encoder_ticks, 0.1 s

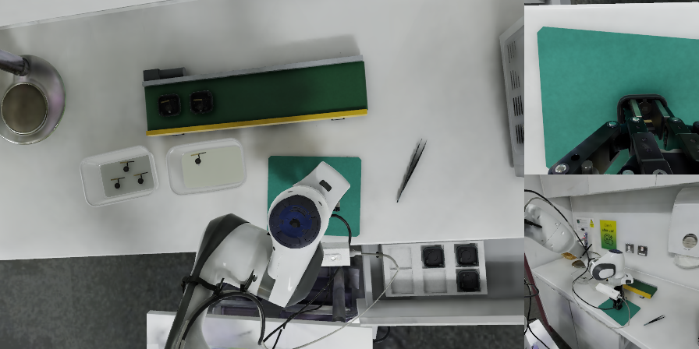R joints 15 3 -33 -135 4 137 -25, 479 -158 22, 0 0 -100, -6 100 0, 18. Camera 549 -210 917, -1 17 -99, 0 -99 -17
2215,2085,1673,516,2094,3611,1767,18

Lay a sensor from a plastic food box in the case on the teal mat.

2215,2072,1671,535,2084,3580,1769,18
